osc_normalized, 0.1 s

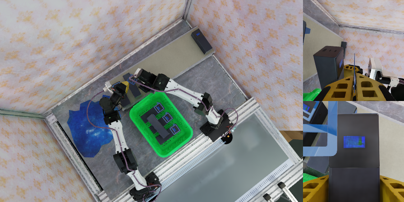R 471 -120 168, 38 11 -92, 25 -97 -1, 55. L 529 -29 214, 26 -96 -11, 14 -7 99, 1. Camera 241 35 1424, 10 -9 -99, -66 -75 0

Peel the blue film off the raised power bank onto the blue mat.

[0.000, -0.087, -0.006, -0.001, -0.003, -0.030, 0.71, 0.000, 0.095, -0.006, 0.014, 0.005, 0.027, 1.00]
